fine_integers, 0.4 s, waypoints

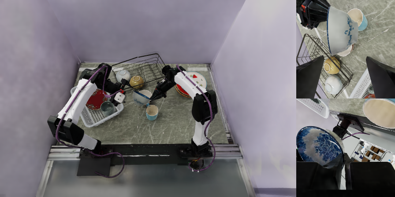R 264 -26 209, -27 72 -64, -53 -67 -53, 6. L 262 105 272, -7 -79 -61, -73 46 -51, 91. Camera -178 3 969, 51 -2 -86, -1 -100 1
26448,-2642,20935,-22839,5282,6087,557,26155,10481,27179,9585,-23087,10920,9087

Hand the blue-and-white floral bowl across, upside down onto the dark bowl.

26483,-2685,20759,-22888,5252,6065,0,27151,3607,20836,9223,-23207,11652,9154
